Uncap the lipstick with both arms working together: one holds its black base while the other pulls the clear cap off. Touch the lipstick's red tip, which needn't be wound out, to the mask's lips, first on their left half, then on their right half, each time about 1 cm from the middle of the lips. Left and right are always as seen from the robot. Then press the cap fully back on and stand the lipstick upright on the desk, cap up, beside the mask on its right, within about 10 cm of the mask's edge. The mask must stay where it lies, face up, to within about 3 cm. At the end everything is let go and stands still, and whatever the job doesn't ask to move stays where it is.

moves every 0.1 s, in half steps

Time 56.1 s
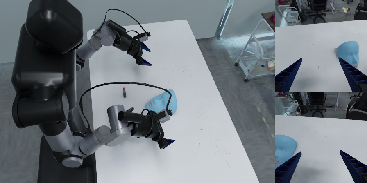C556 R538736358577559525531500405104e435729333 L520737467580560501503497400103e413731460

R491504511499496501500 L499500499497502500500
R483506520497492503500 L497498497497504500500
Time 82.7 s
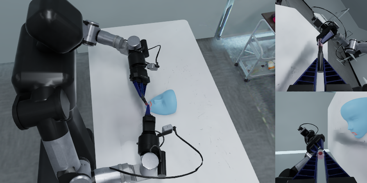C556 R513732388510507599504600493017e449715303 L507733399517516403433429476016e435713490

R494500508
R494500508
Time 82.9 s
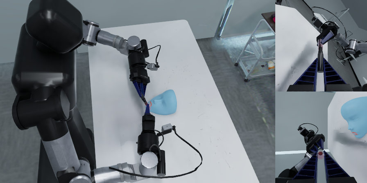C556 R513732389510507599504600492017e448715303 L507733399517516403433429476016e435713490

R495502510
R495502510
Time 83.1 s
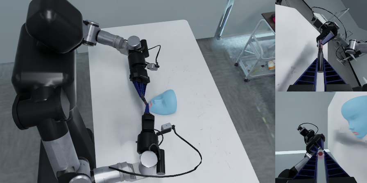C556 R512732390510507599504600493017e448715303 L507733399517516403433429476016e435713490

R495502510
R497500508
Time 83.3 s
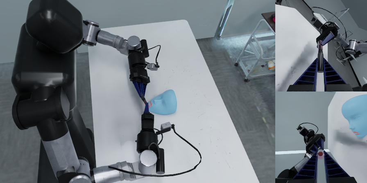C556 R512732391510507599504600493017e448715304 L507733399517516403433429476016e435713490

R497500508
R495502510
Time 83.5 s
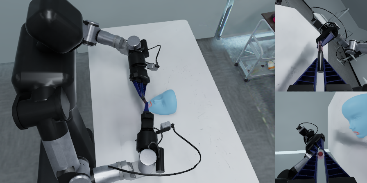C556 R512732392510507599504600492017e448716304 L507733399517516403433429476016e435713490

R495502510
R495500507
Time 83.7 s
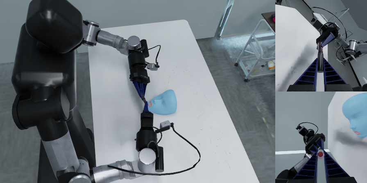C556 R511732392510507599504600492017e447716304 L507733399517516403433429476016e435713490

R495500507
R495502510
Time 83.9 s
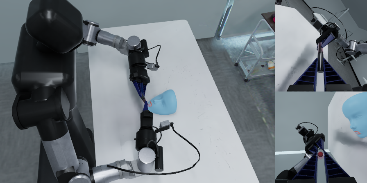C556 R511733393510507599504600492017e447716304 L507733399517516403433429476016e435713490

R494502511
R494502511
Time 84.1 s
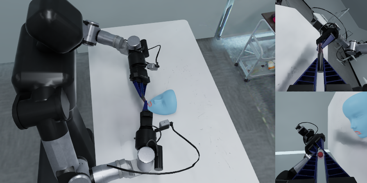C556 R511733394510507599504600492017e447716304 L507733399517516403433429476016e435713490

R494500511
R500500500
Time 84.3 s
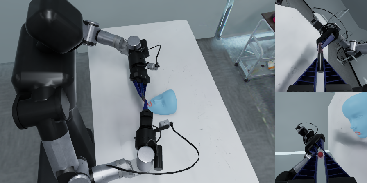C556 R511733394511507599504600492017e447716304 L507733399518516403433429476016e435713490

R500500500500500500490
hold
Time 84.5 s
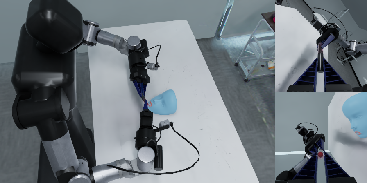C556 R511733394511507599504600492017e447716304 L507733399518516403433429476016e435713490

hold
hold
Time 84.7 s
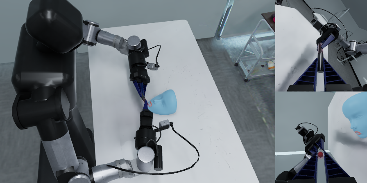C556 R511733394511507599504600492017e447716304 L507733399518516403433429476016e435713490

hold
L497498497500500500514
L497498497500500500511
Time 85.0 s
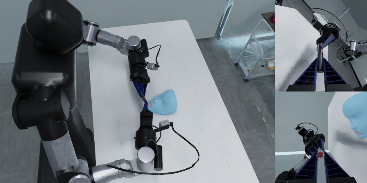C556 R511733394511507599504600492017e447716304 L507733399518516403433430476022e435713490

L499500499500502500508
L501504501
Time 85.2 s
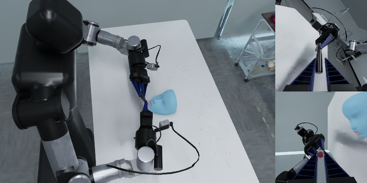C556 R511733394511507599504600492017e447716304 L507733399517516403433429477026e435713490

hold
hold
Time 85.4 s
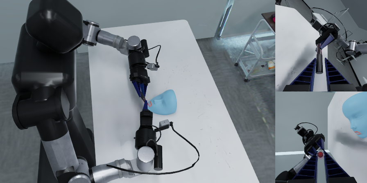C556 R511733394511507599504600492017e447716304 L507733399517516403433429477026e435713490

L495504513500500500509
L490504525500500500509
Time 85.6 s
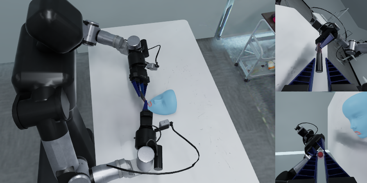C556 R511733394511507599504600492017e447716304 L506733400517516403433429477032e434713490

R503502500497500497490 L481506547501498501512
R506506500493498495490 L475506561500498500508
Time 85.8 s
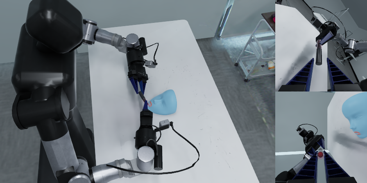C556 R511733394511509599505599491017e447716304 L504734405517516403433429476039e432712492

R506504500493498495490 L478506553
R510508499488498492490 L478504553
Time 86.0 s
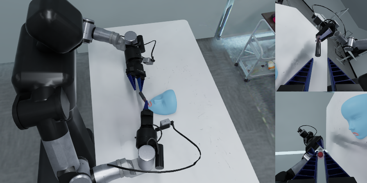C556 R512734394510512599507599488017e448715304 L501734410517516403433429477041e428712495

R513516499481496488490 L475504561
R514512501482494486490 L476508563
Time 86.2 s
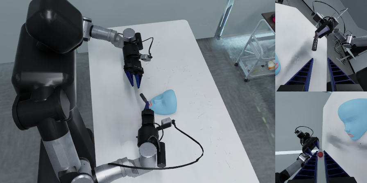C556 R513736394509518598511597481017e450714303 L498735416517516403433429477041e425711497

R517518501477494483490 L481506553
R523524498471494480490 L481506547
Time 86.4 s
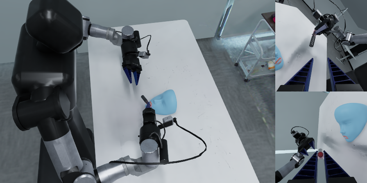C556 R515739394509527596518594472017e453712302 L496735421517516403433429477041e423710498

R524522500470492479490 L490504528
R524522503470492479490 L498502510
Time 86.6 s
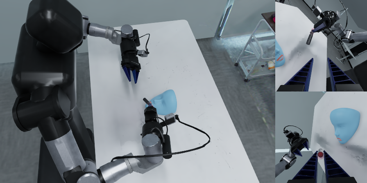C556 R518741394509537592526589462017e457709301 L496736423518516403433429476041e421710499

R524522503470492479490
R523522501470490479490 Le499510490
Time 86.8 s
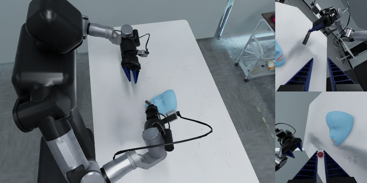C556 R520744394509547588533582453017e460707301 L495736424517516403433429476041e421710499

R523522501468490477490 Le498512489
R524522500468492477490
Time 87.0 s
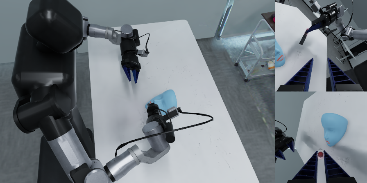C556 R523747394511556582541573445017e464704302 L496735424518516403433429476041e421711498

R523522501470492479490e526488514
R523524501470492479490e526492517
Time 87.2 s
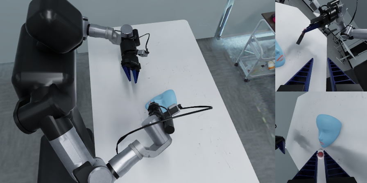C556 R526750394514564575548562438017e467703303 L496735424518516403433429476041e421711498

R522522504470492479490
R521522502470490479490
